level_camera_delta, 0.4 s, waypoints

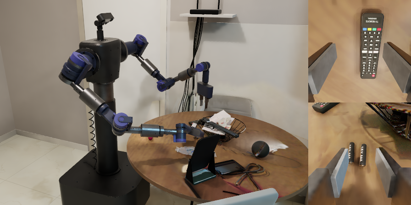R 277 835 1685, 41 53 74, 85 7 -52, 31. L 376 760 2013, 0 100 0, 44 0 -90, 52. Camera 887, 0 34 94, 100 0 0

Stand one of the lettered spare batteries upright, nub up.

R509532517499498497498 L500500500500500500499
